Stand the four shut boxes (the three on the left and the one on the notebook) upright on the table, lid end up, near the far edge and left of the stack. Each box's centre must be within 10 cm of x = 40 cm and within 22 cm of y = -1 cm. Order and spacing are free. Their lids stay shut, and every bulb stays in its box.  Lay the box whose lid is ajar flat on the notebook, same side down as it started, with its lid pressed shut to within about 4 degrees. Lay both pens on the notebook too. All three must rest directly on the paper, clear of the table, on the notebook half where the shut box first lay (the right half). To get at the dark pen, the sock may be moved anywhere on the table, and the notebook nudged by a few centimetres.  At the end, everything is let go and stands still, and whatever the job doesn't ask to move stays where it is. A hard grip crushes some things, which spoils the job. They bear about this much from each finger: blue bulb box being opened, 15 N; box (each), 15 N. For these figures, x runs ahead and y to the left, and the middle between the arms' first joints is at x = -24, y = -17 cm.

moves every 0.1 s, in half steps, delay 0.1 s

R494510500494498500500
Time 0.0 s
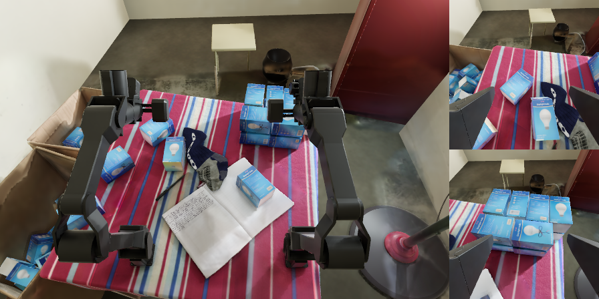C555 R552646389501563577600499500087 L438645392502564577600500498087

R476540496480490497500
R450576486462480495500
R428606470446472489500
R416622449433466485500
R418622428426460480500
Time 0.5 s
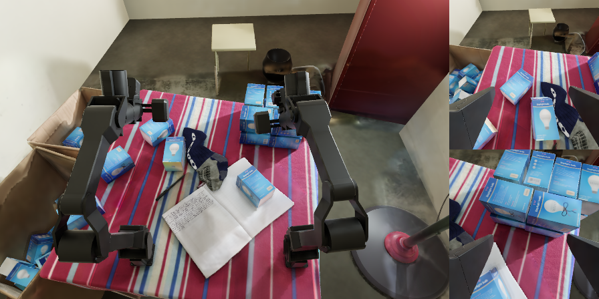C555 R538666383494587549598497519086 L438645392502564577600500498086

R426610410424456475500
R438592399427456472500
R453572400434460472500
R470548413444466473500
R482530432457472478500
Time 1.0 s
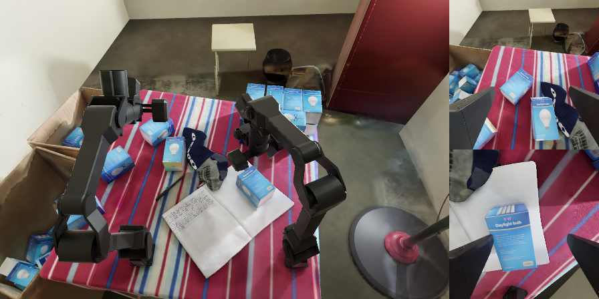C555 R523687360508599490584498554086 L438645392502564577600500498086

R491514459474482484500
R497504484489494494500
hold
hold
hold
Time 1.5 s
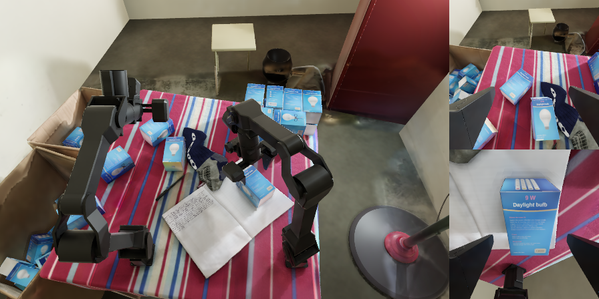C555 R522689355516597479579500561086 L438645392502564577600500498086

hold
R500512500497500497500
R501524498490498492500
R499530497489498490500
R501530498489498490500
R501518498492498493500
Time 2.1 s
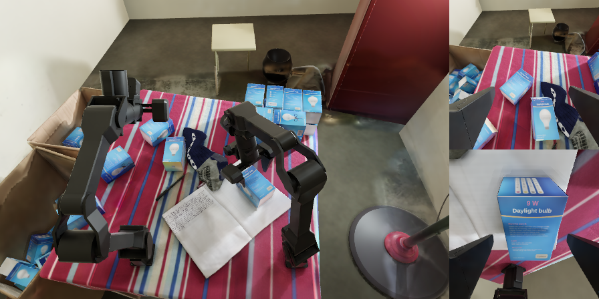C555 R522693355521594474579499562086 L438645392502564577600500498086

R500518500496500499490
R499524502500500500490
R500530500
R500530500
R500530500
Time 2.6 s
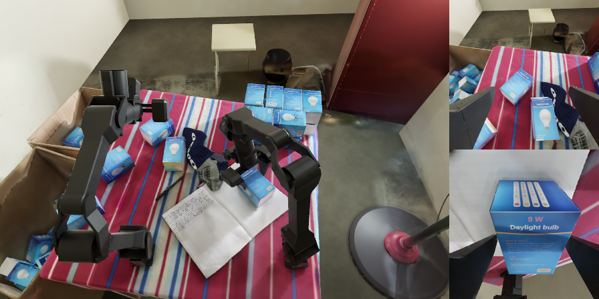C555 R522699355523593472579499562077 L438645392502564577600500498086

R499528502
R500516500500500500487
R500504500500500500487
hold
hold
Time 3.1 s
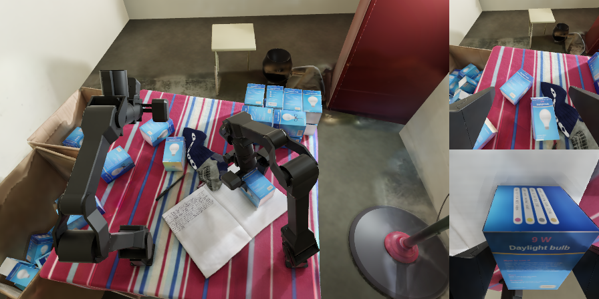C555 R522703355523593472579499562065 L438645392502564577600500498086

hold
hold
R499470502505500504500
R499438504511500506500
R493432514523502508500
R489442524533502508500
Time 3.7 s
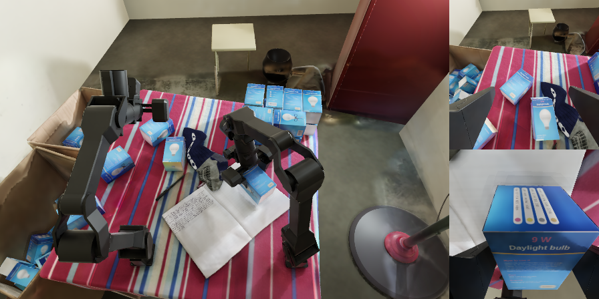C555 R522696356520595477579498562065 L438645392502564577600500498086

R487458531538504507500
R484466533538506507500
R485472531537508509500
R485472531539508510500
R485472531538508512500
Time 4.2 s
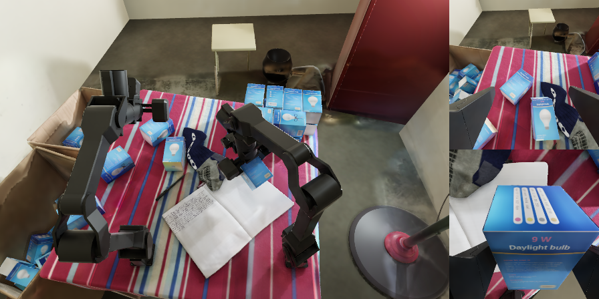C555 R519686363513599507582485556065 L438645392502564577600500498086

R485472531536508513500
R487472531536510513500
R487472531535510515500
R487472531535510515500
R485470531534510517500
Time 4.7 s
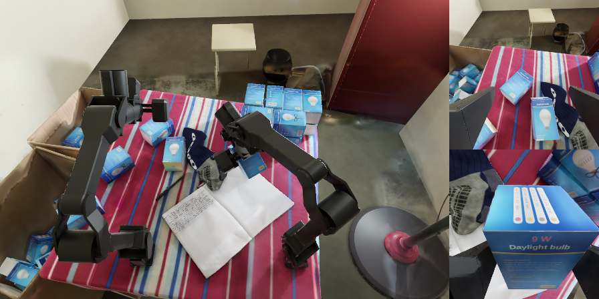C555 R515679370504593537588479543065 L438645392502564577600500498086

R485472529532510518500
R487476525530510517500
R493484514517506511500
R496496505506502502500
hold
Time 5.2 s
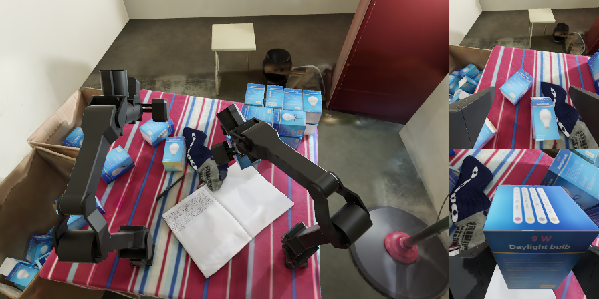C555 R512674375498582557593481532065 L438645392502564577600500498086

hold
hold
hold
R495498509501500503500
R483498530505502504500
R463494561510502508500
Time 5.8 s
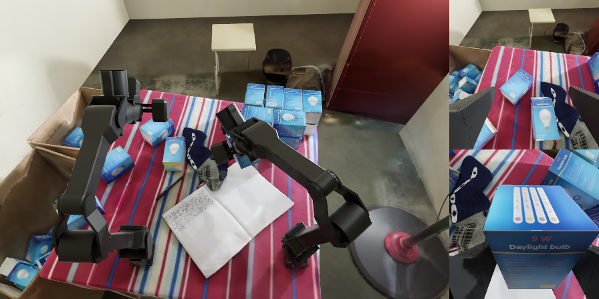C555 R511674378497582557593481531065 L438645392502564577600500498086

R446492591517504511500
R433494616523504513500
R425502632524504515500
R419508643528506516500
R421518648530506517500
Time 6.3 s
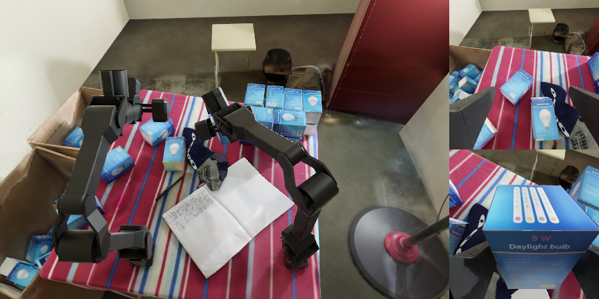C555 R496674403491571570596486526065 L438645392502564577600500498086

R426526646531506520500
R435536638529506519500
R445542625528506516500
R454546609526506516500
R466550590523506513500
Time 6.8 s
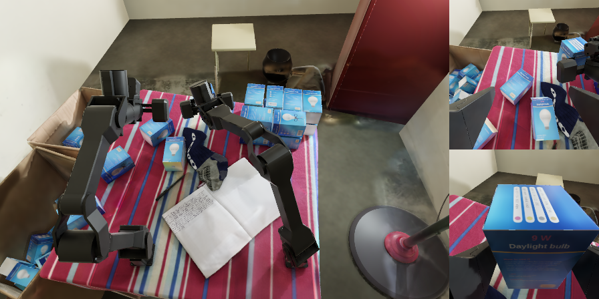C555 R478686439486547587598496518065 L438645392502564577600500498086

R477540570521506512500
R487532548516504510500
R494518528509502505500
R496506511
hold
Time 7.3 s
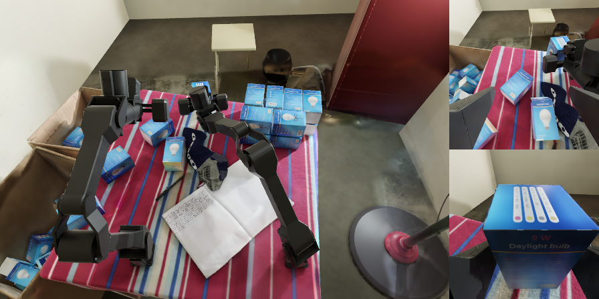C555 R475694450486537592599500515065 L438645392502564577600500498086

R500496500
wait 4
R500512500
R500526500
R502532501
R500524500
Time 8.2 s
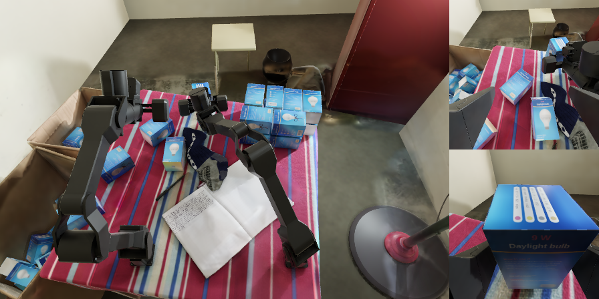C555 R475696450486537592599500515065 L438645392502564577600500498086

R500508500500500500516
R501498503501500503516
R501500503500500500508
hold
hold
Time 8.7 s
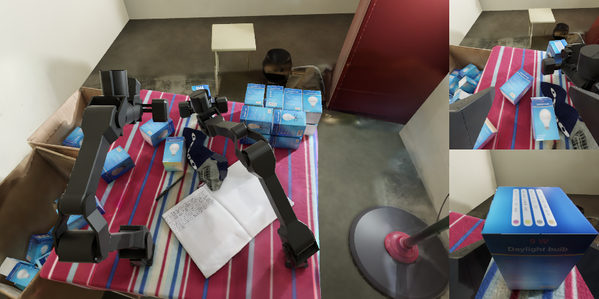C555 R475698450486536592599501515079 L438645392502564577600500498086

hold
hold
R506484479497500501507
R505468455494500500507
R515450440491496497500
R519440430489492496500
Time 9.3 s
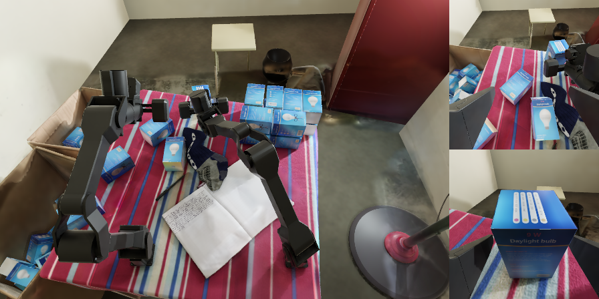C555 R476692443486540591599500516087 L438645392502564577600500498086

R529438442487482493500
R535442457486474491500
R532454469489472490500
R527462473490474492500
R514478484495486496500
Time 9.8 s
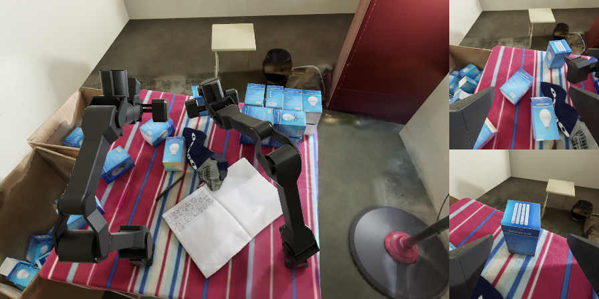C555 R483679434473549583595497532086 L438645392502564577600500498086

R503492492
hold
hold
hold
hold
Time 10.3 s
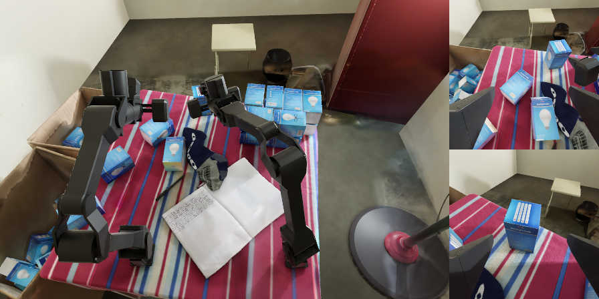C555 R484677432470551581593497537086 L438645392502564577600500498086

R512494502
R550480507498508499500
R600464511496518499500
R645446503496524499500
R682434489496532499500
R711426469494536500500
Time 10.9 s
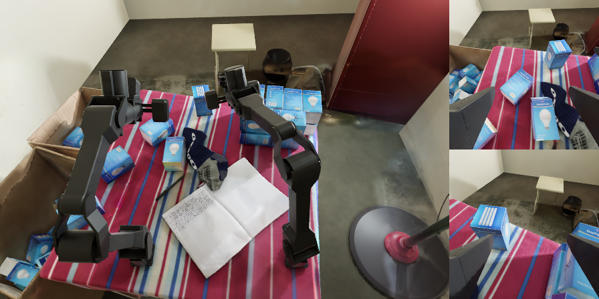C555 R511667433484553583598497521086 L438645392502564577600500498086

R727426441492542499500
R730426410493544502500
R717434380493546502500
R699442355493546502500
R670454334493546502500
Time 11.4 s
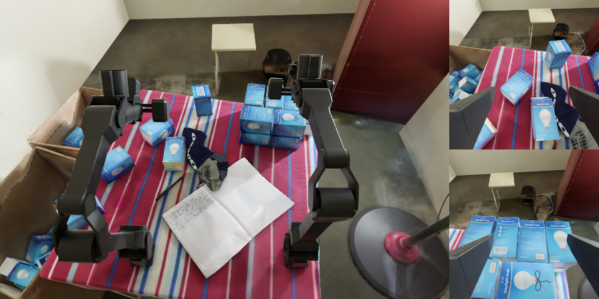C555 R567648408516558580598498481086 L438645392502564577600500498086

R639466325492546504500
R605474327494544504500
R573486339494540504500
R547494357495534502500
R527500384497528503500
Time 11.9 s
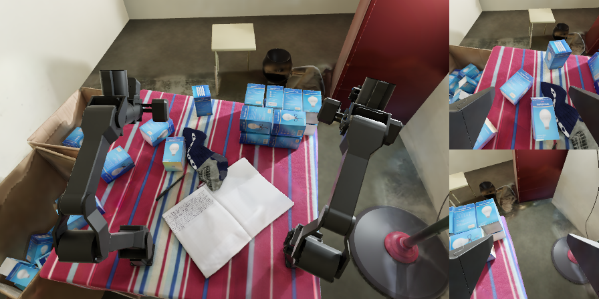C555 R591642370540562568587500450086 L438645392502564577600500498086

R513502416497520503500
R505502451497512501500
R502502482
R499502496
hold
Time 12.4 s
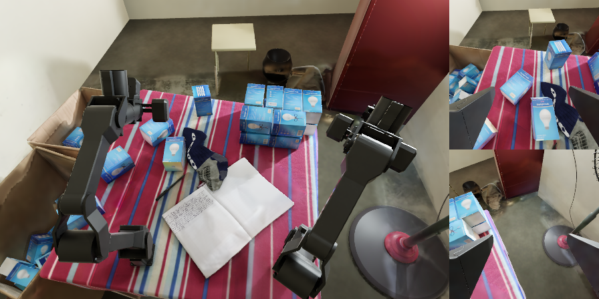C555 R593642355547563562580500440086 L438645392502564577600500498086

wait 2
L496502499
L488510498497500508500
L476520496493500514500
L462530493489500519500
L446538489485500524500
L440548485479502529500
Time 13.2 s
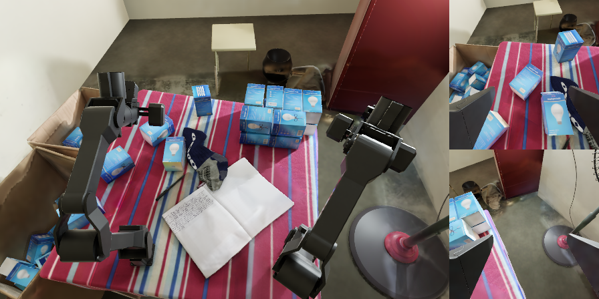C555 R593642355547563561580500440086 L431650391494569572599512497086

L430552477474504531500
L424556469469506533500
L421558461466508535500
L419562452463510533500
L420560444459512532500
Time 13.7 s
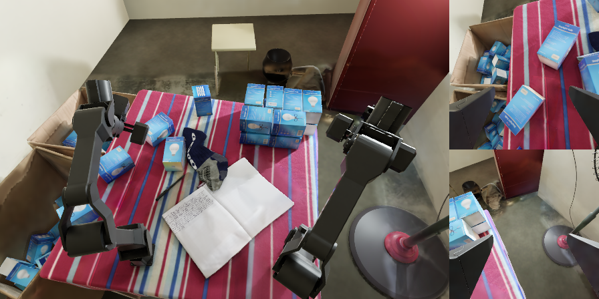C555 R593642355547563561580500440086 L414663384478580556592535486086

L423558436456514529500
L428556429453516525500
L432554424450518520500
L438550418450518514500
L447546417450520510500
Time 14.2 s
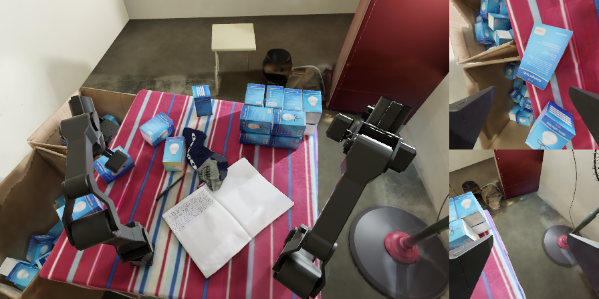C555 R593642355547563561580500440086 L394678364464591522578542455086

L455542418451520506500
L463536419455520501500
L470530423458520498500
L477526428462518495500
L482522436467518492500
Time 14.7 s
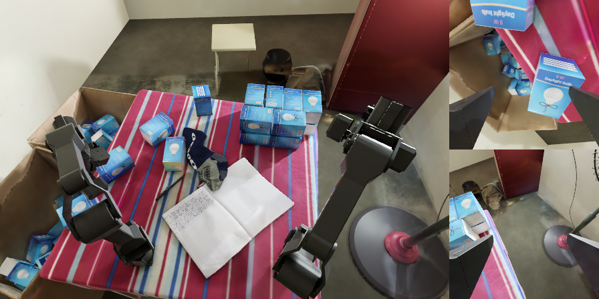C555 R593642355547563561580500440086 L386686346465593496569523431086

L487518447471514492500
L492512457477510492500
L496510469483508494500
L498506482491506497500
L499502491
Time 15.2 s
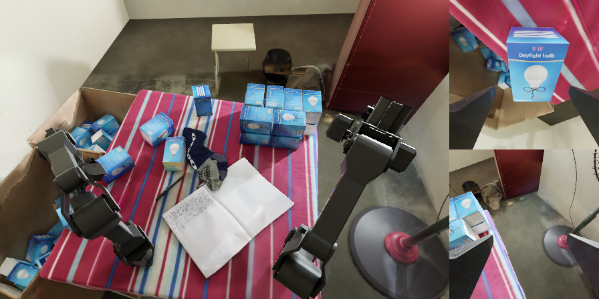C555 R593642355547564561580500440086 L383690334469593479562503422086

hold
hold
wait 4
L500514500
L499526502
L499530502
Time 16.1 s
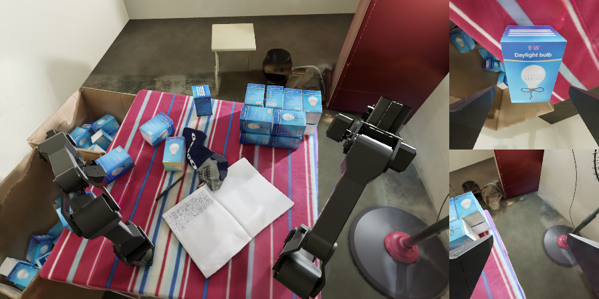C555 R593642355547564561580500440086 L383691334469593479562503421086

L499530502
L500530500
L500530500500498500490
L500530500500498500490
L499528502
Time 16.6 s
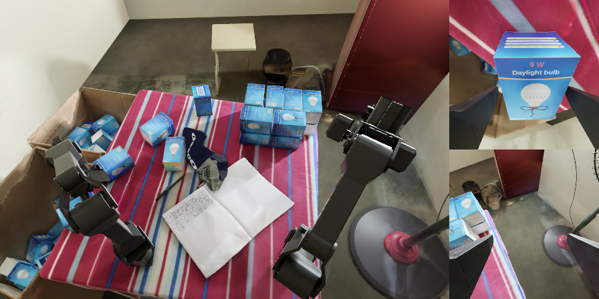C555 R593642355547564561580500440086 L383699334469593479562502421075

L498530499
L500530500
L500518500499500502489
L499504502499498502488
hold
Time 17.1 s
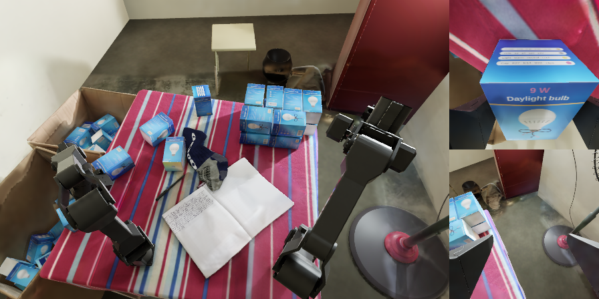C555 R593642355547563561580500440086 L383705334469593478562502422064

hold
hold
hold
L498470499
L500444500
L494420511512494502500
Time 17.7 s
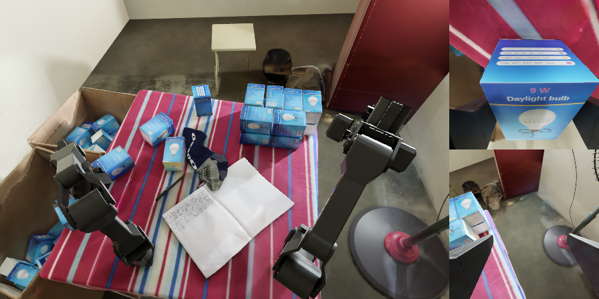C555 R593642355547563561580500440086 L383699334469593478563503422065

L486412521522488504500
L478414531528484506500
L480422533530482506500
L483436530526484505500
L486442527524486504500
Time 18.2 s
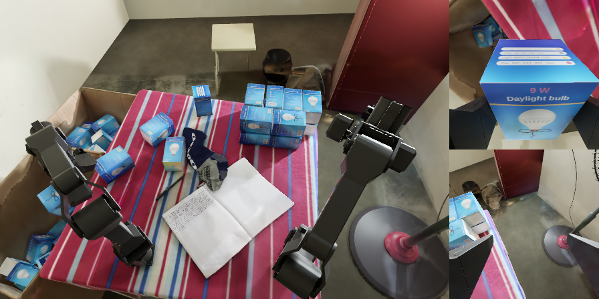C555 R593642355547563561580500440086 L378680341467594494572521433065

L493470514512492502500
L496490505
hold
hold
hold
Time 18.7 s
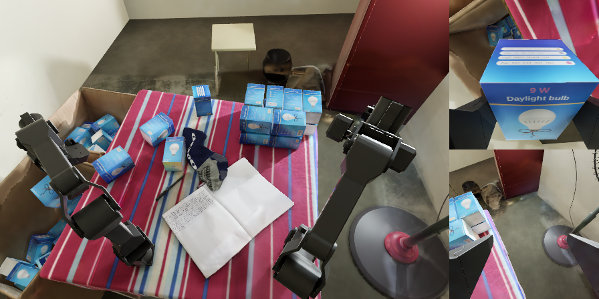C555 R593642355547564561580500440086 L377676343466594498574525437065

L499500508503500499500
L493502525508498501500
L485506554518494502500
L478510586529490502500
L473508611535488502500
L475510635542488500500
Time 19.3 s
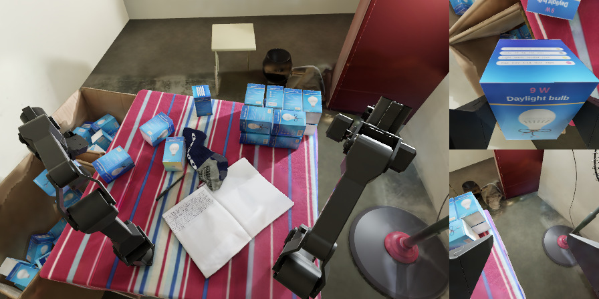C555 R593642355547563561580500440086 L374677356464593509576534445065

L479512654548488496500
L486514669552488491500
L498514682555488488500
L513516689557490482500
L527514690557494476500
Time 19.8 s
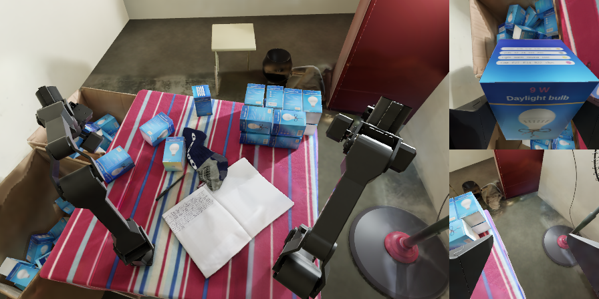C555 R593642355547563561580500440086 L371682401468582547584548475065

L543514688557498472500
L556514675554500468500
L573516664551504465500
L581514648545508463500
L586516628541510464500
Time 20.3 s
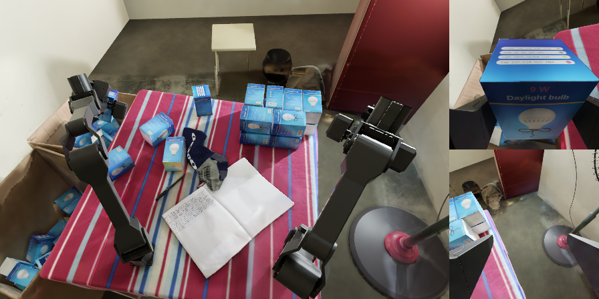C555 R593642355547563561580500440086 L384686441485562577595532493065

L589514608536512466500
L585518588529512468500
L579512571523512472500
L567510551517512476500
L549510535512510483500
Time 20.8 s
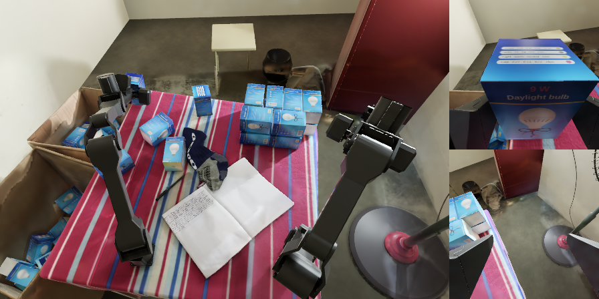C555 R593642355547563561580500440086 L405691464507541591599507489065

L529508519506506489500
L510500508
hold
hold
hold
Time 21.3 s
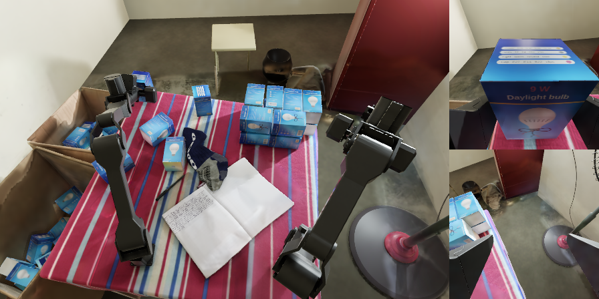C555 R593642355547563561580500440086 L410692468513536592599501486065

hold
L498512499
L500524500
L503532499
L498520499
L500508500500500500516
L502500501500500500516
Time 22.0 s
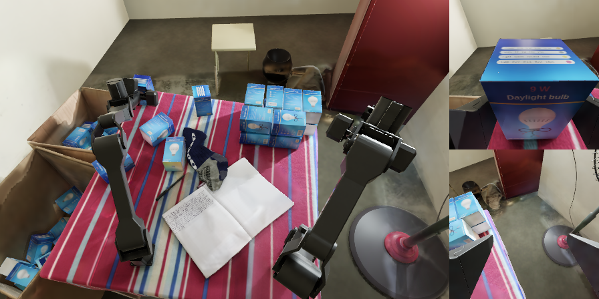C555 R593642355547563561580500440086 L410697467513536592599501486072

L502498501500500500508
hold
hold
hold
hold
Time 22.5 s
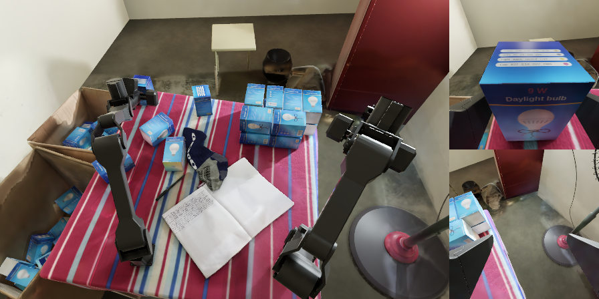C555 R593642355547564561580500440086 L410697467513536592599501486079

hold
L496484475497500501507
L492464450496500501507
L493448430486500503500
L502438422478502507500
L515444433470504513500
L522456444466504513500
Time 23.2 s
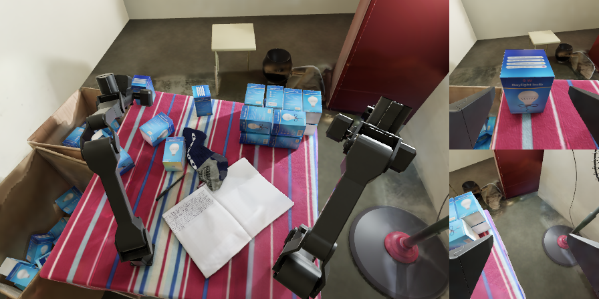C555 R593642355547564561580500440086 L410683452512549586599503484086

L523458453465504515500
L525462454465508515500
L526458456467510516500
L523460455467510516500
L524466458467510514500
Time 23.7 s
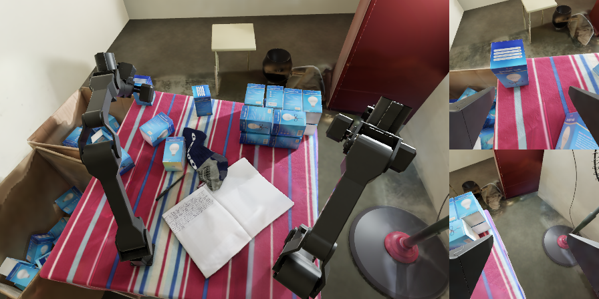C555 R593642355547563561580500440086 L416673441509574567597510476086

L520470462472510513500
L510486478485506507500
L501496492495502502500
L498504499
hold
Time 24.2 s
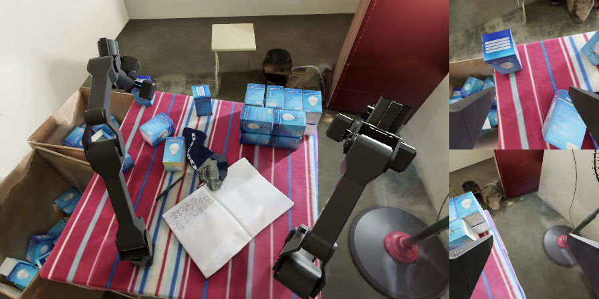C555 R593642355547563561580500440086 L419669436507582557594513470086

hold
hold
L512514496493506502500
L539550480476522508500
L567586456457540514500
L580598437447552517500
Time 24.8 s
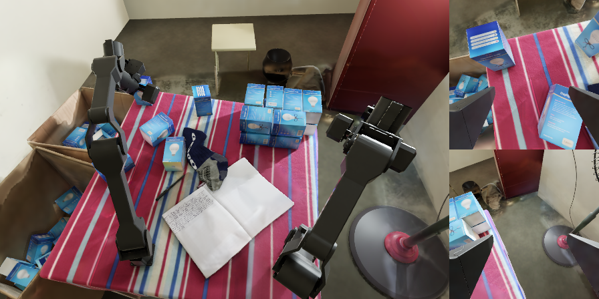C555 R593642355547563561580500440086 L426678432511590542589511455086

L570584434450550516500
L545554450466534511500
L518520479485516505500
L501504496
hold
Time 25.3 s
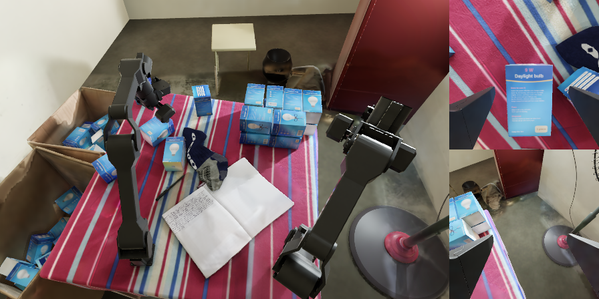C555 R593642355547563561580500440086 L436690422511598516574503432086

hold
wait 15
L500512500497500501500
L498522499494498504500
L498532499494498506500
L500532500494498506500
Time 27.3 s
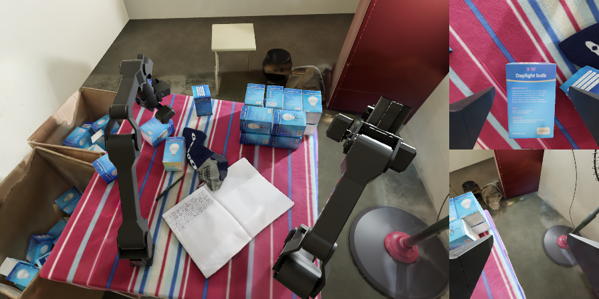C555 R593642355547563561580500440086 L436693422508599513574503433086

L497530501494498506500
L497530501492498506490
L498528499494498506490
L499532497494500506500
L500530500494500506500
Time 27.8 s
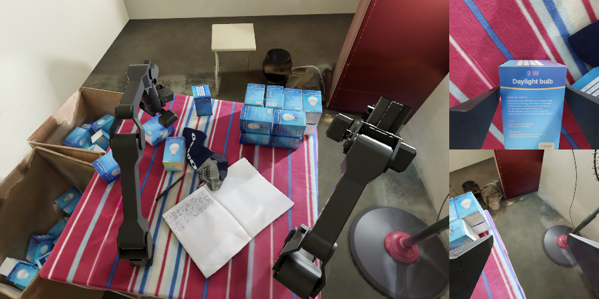C555 R593642355547563561580500440086 L435701422503600508574503433077

L500532500492500506500
L500520500
L500508500500500500489
L498500499500500500489
hold
